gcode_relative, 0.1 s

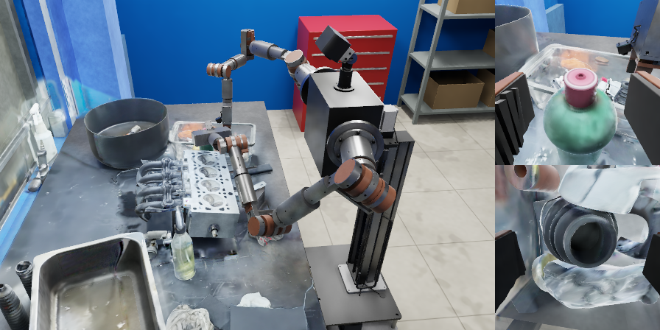R 344 -401 121, 3 18 -98, -8 -98 -18, 72. L 439 -199 245, 18 -93 -31, -98 -19 0, 52. Camera 426 1314 1107, -8 -82 -56, -99 10 0

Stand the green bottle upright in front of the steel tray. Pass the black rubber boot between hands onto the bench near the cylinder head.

T1 G91 G1 X-0.1 Y3.0 Z-8.9 A0.0 B0.0 C0.0 S71.4
T2 G91 G1 X2.9 Y-6.5 Z-2.8 A-0.1 B-0.1 C-0.1 S51.7
